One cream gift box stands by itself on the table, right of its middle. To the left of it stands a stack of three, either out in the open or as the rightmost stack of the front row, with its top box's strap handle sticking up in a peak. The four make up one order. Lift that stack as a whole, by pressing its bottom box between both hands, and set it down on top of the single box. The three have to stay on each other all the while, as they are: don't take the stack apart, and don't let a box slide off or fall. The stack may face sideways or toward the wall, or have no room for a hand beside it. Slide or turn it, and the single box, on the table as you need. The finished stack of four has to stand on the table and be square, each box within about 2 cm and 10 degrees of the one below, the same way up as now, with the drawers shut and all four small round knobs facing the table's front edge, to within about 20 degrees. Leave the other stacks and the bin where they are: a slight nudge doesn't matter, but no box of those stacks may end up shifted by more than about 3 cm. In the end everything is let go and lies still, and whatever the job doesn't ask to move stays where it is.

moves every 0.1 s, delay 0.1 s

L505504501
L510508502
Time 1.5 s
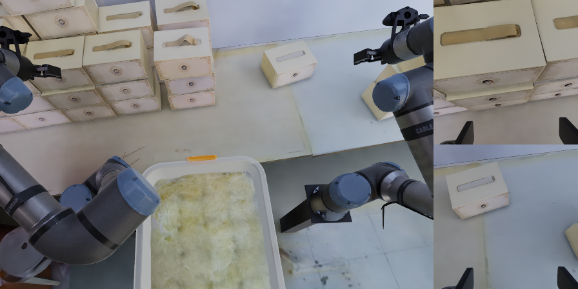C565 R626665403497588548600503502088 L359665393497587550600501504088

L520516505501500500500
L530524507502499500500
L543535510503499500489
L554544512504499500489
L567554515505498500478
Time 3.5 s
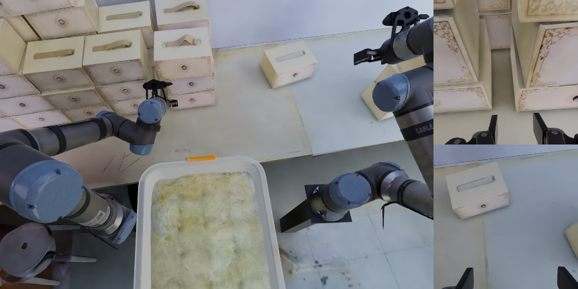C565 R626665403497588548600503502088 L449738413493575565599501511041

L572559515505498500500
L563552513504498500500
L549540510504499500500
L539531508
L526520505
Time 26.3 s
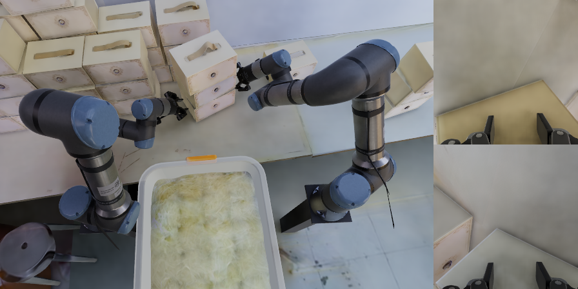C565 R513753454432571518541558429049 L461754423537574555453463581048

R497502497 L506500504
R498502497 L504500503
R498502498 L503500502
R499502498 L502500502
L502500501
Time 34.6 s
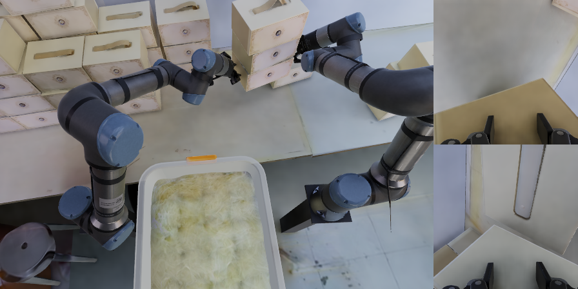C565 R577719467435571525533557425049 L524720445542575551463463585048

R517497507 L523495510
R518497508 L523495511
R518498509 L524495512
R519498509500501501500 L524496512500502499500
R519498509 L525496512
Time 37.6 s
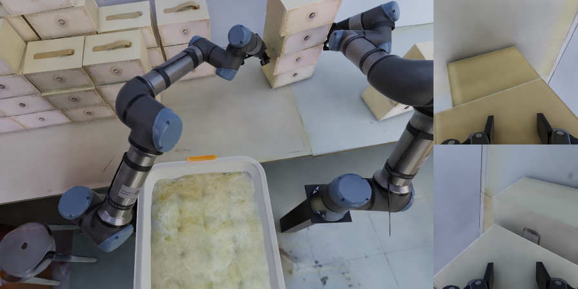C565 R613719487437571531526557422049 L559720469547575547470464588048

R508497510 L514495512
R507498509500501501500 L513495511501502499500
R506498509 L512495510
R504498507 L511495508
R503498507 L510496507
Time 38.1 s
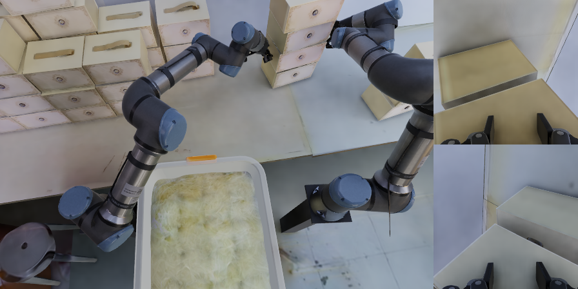C565 R616719489437571532525557422049 L561720472547575546471463589048

R502498506 L509496506
R502498505 L508496506
R501498505 L508496505500502499500
R501498505 L507495505
R500498505 L507495505
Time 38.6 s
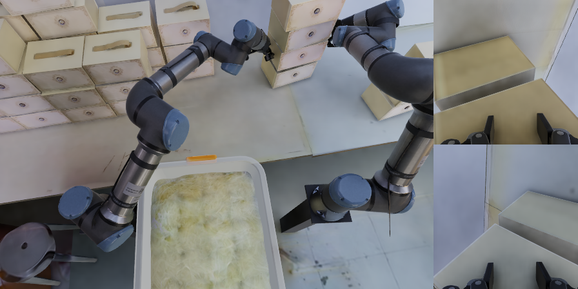C565 R618719491438571532524557421049 L563720475548575546472464589048

R500497504501500500500 L506495504
R500497504 L506496504
R499497503 L506496503
R499498504 L506496503
R499498503 L506495503
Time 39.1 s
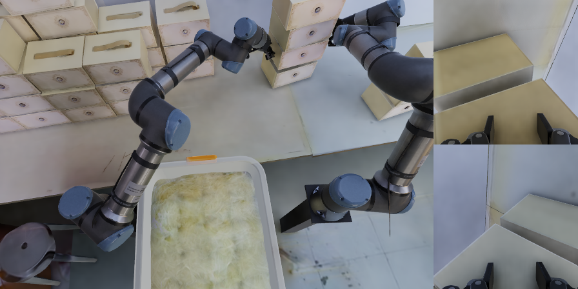C565 R619719492438571533524557422049 L564720476548575545473464589048

R499498503 L506495503
R499498503 L506495502
R499498503 L506495502
R499498503 L505495502
R499498503 L505495502
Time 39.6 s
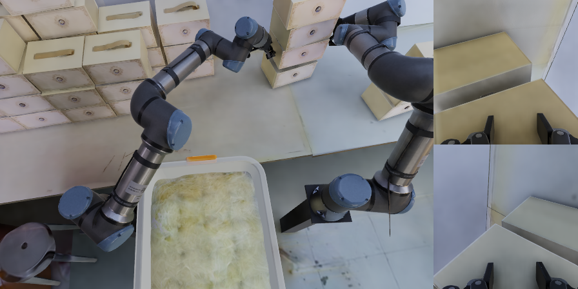C565 R620719493438571533524557422049 L565720477548575545473464589048

R500498503 L505495502
R499498503 L505496502
R499498502 L505496502
R498498501 L504496501
R497498501 L504496500
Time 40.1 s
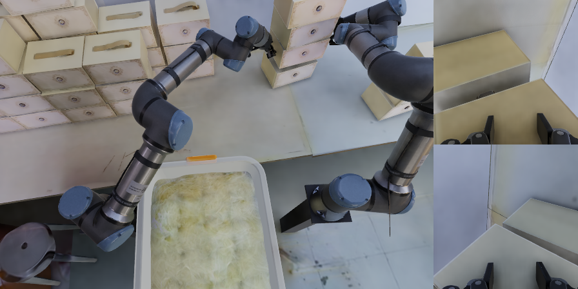C565 R621719494438571533524557422049 L566720478548575545473464589048

R497498500 L503496500
R497498500 L503495499
R496498500 L503495499
R496498500 L503495499
R496498500 L503495499
R496498500 L503495499
R496498500 L503496499
R496498500 L503496499
R496498500 L503496499
R494501499500500502500 L501497498501501500500
R492503499 L500498496501500501500
R491505498500499503500 L498499495
R490507498500498503500 L497499494502500502500
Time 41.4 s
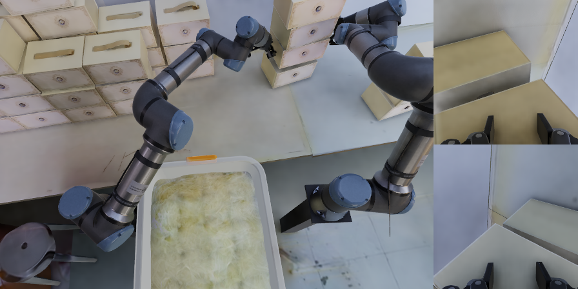C565 R620719494438571533524558422049 L565722478547576545473464589048

R490506498501498503500 L499496494
R491506498501498502500 L499496495
R491506498 L500497495502500500500
R491506498501499502500 L501497495
R492505498 L501496496501499500500
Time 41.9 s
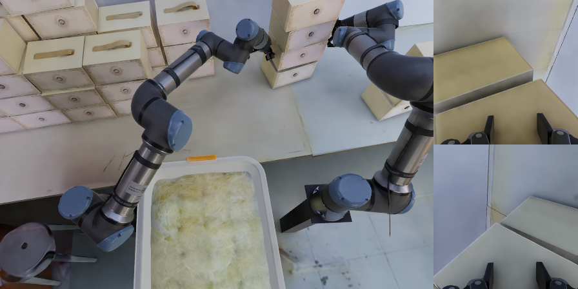C565 R619722493436569533523559422049 L564723477546576546473462589048

R492505498 L502496496
R492504498500499502500 L502495496
R492504498 L502495496
R492502499 L503494496
R493502499 L503494497
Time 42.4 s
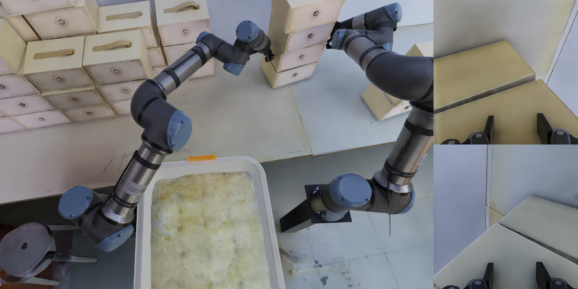C565 R618723493436569533523559423049 L563724476544577546473462588048

R494502499 L504494497
R494502499 L504495497
R495503499 L504495498
R495503499 L504496498
R495503500 L504496498
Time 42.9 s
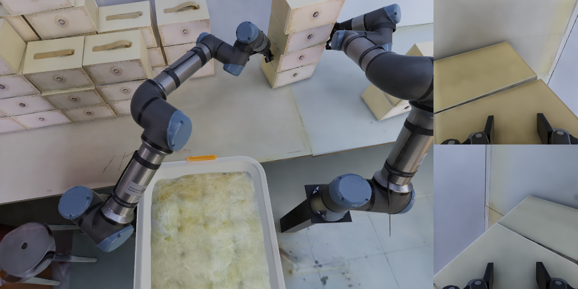C565 R618725493435569533523559423049 L563725476544577547473462588048

R495502500 L504496498
R495502499 L504496498
R495502499 L504497498
R495503499 L504498498
R496503499 L504499498
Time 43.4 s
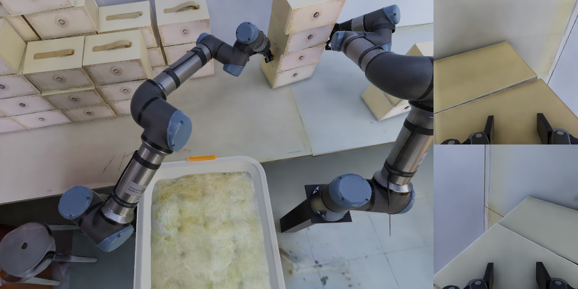C565 R618725493435569533523559423049 L563725476545576547472462588048

R496503499 L504499498
R496502499 L504499497
R496502499 L504499497
R496501499 L504498497
R496501499 L503498497
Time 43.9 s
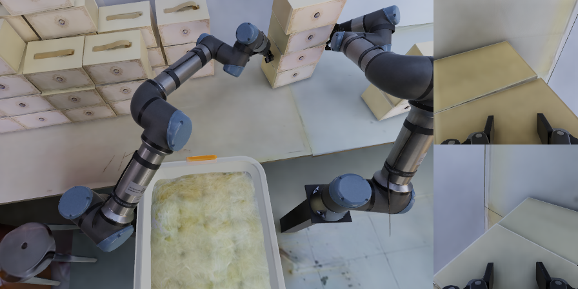C565 R618726493435569533523559423049 L564725476545576547472462588048

R496501499 L503498497
R496501499 L503498497
R496501499 L503498497
R496501499 L503498497
R496501499 L503498497
R496501499 L503498497
R496501499 L503498498
R496501499 L504498498
R500500500 L499498496
R503499501 L494497494
R508491503500499501508 L484496491501501500508
R513484505500499501508 L476494489501500500509
R515470506500499500523 L467489489501500501523
R515458506500500500523 L462485488501500500523
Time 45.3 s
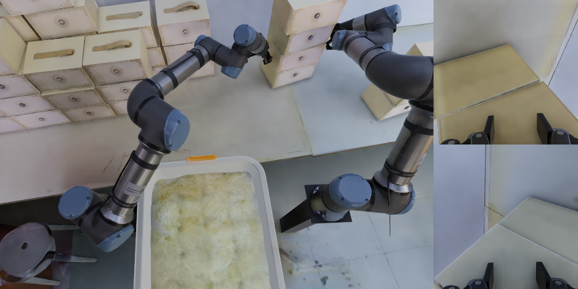C565 R620724494434568532523559423054 L560725474545576547473461588056

R512452504500500500529 L463484488500500500527
R509447503501500500526 L466484489500500500525
R506453502501500500522 L473486491500500500518
R504460501501500500517 L479487493500500500516
R502472500501500500509 L486490495500500500506
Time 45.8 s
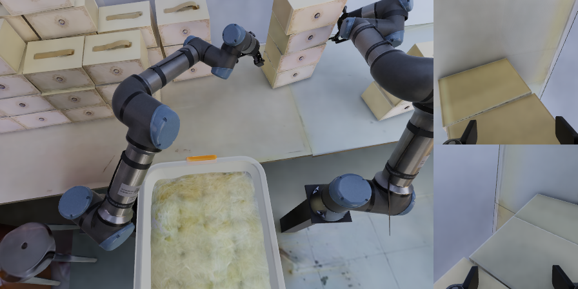C565 R623711495434568532523559423083 L550722471545576547473461588082

R501482500501500500505 L491492497500500500505
R501489500 L495494499
R501493500 L497496499
R501495500 L498496500
R500496500 L499497500
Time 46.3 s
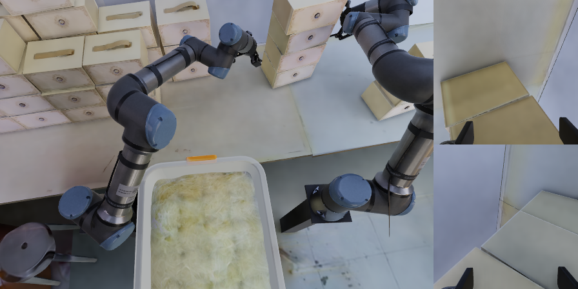C565 R623707495434568532523559423088 L548721471545576547473462588088

R500497501 L499497500
R500498501 L500497500
hold
hold
hold
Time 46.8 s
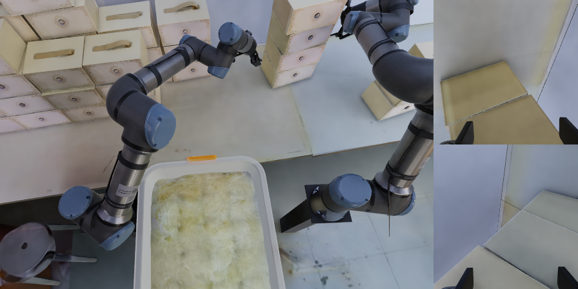C565 R623706495434568533523560423088 L548720471545576547473461588088

hold
hold
hold
hold
hold
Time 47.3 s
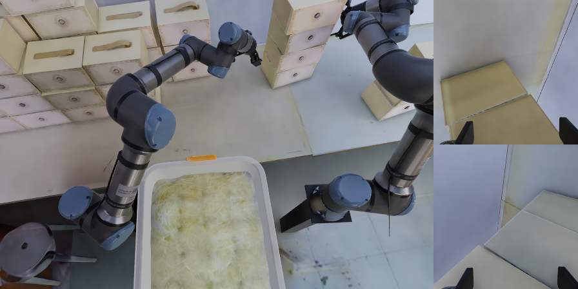C565 R623706495434568533523560423088 L548719471545576547473461588088

hold
hold
hold
hold
hold
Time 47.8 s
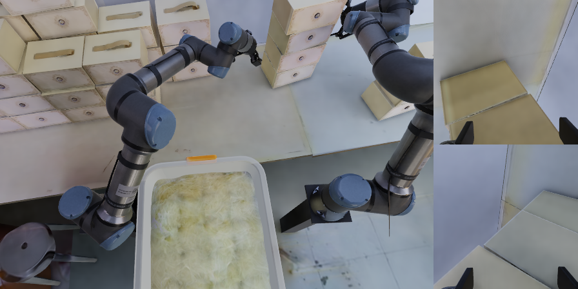C565 R623706495434568533523560423088 L548719471545576547473461588088

hold
hold
hold
hold
hold
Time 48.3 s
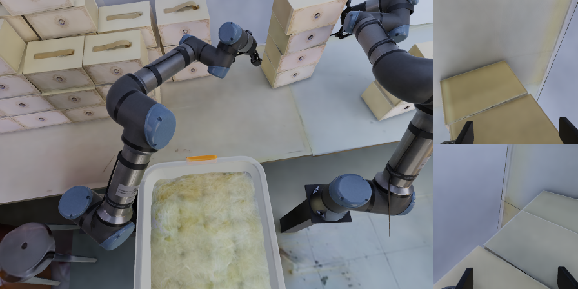C565 R623706495434568533523560423088 L548719471545576547473461588088

done
